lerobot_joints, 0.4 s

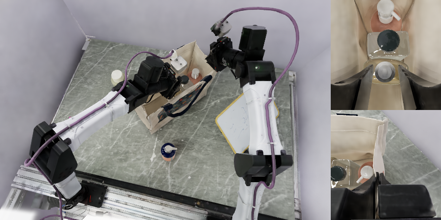R joints 13 140 150 -46 -32 -21, 581 -88 244, 55 68 -49, 78 -63 0, 5. L joints -28 113 92 -12 10 7, 480 18 177, 65 -54 -53, -64 -77 0, 43. Camera 127 -34 811, 35 10 -93, 22 -98 -2
{"right_j1.pos": 13.1, "right_j2.pos": 140.0, "right_j3.pos": 150.1, "right_j4.pos": -45.7, "right_j5.pos": -32.5, "right_j6.pos": -20.8, "right_grip.pos": 5, "left_j1.pos": -28.2, "left_j2.pos": 113.4, "left_j3.pos": 92.1, "left_j4.pos": -11.8, "left_j5.pos": 9.7, "left_j6.pos": 6.7, "left_grip.pos": 47}

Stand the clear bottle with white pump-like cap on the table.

{"right_j1.pos": 13.1, "right_j2.pos": 140.0, "right_j3.pos": 150.1, "right_j4.pos": -45.7, "right_j5.pos": -32.5, "right_j6.pos": -20.8, "right_grip.pos": 0, "left_j1.pos": -28.1, "left_j2.pos": 111.4, "left_j3.pos": 93.4, "left_j4.pos": -10.5, "left_j5.pos": 10.4, "left_j6.pos": 7.1, "left_grip.pos": 0}
